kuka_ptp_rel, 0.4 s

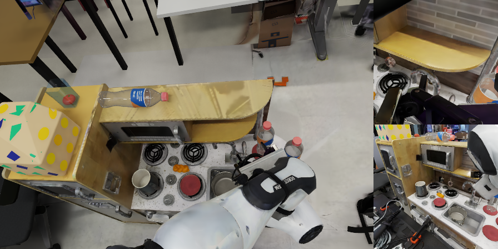R joints -9 34 -23 -113 109 120 35, 671 -218 312, 81 40 -42, 48 -87 9, 84. Camera 308 -202 1141, 47 22 -85, 11 -97 -19

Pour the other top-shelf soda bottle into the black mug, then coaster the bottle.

PTP_REL {A1 6.53, A2 -8.03, A3 0.11, A4 1.78, A5 -26.34, A6 4.49, A7 20.61}
